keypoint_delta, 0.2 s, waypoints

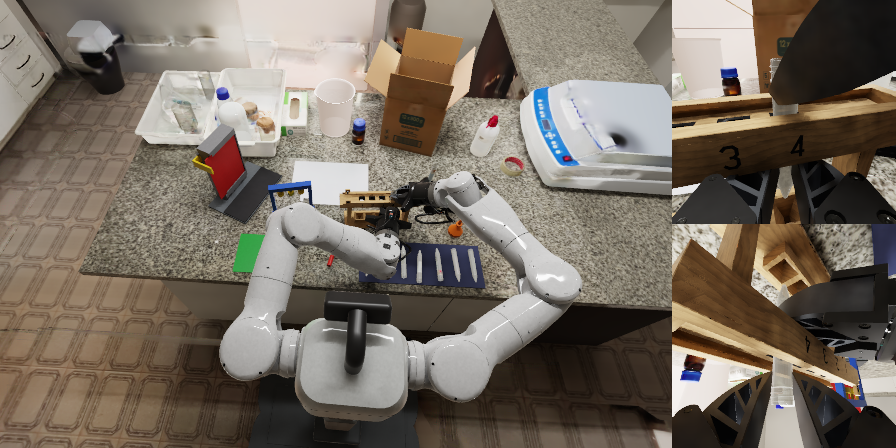R 202 922 710, -62 64 45, -59 1 -81, 16. L 200 988 710, 19 26 95, 98 0 -19, 14. Camera 1079, 1 84 54, 100 -1 0

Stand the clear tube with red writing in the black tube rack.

R500501500491500488510499513 L500499500518500497483500503
